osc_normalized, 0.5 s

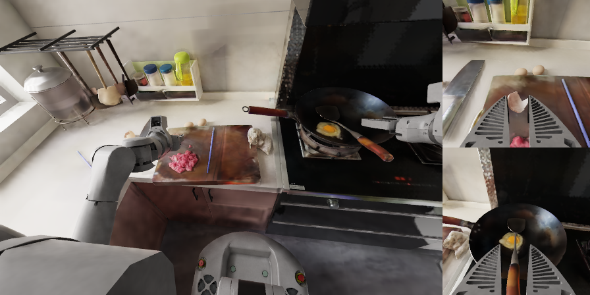R 509 -349 257, 78 13 -61, 17 -99 0, 53. L 549 347 104, 76 11 -64, 15 -99 1, 39. Base. Head 9 51. Camera 46 33 663, 63 15 -77, 13 -99 -9

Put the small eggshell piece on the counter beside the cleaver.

[0.000, 0.000, 0.000, 0.000, 0.000, 0.000, 0.08, -0.005, 0.461, -0.023, 0.014, 0.000, 0.118, 0.40, 0.000, 0.000, 0.000, 0.000, 0.000]
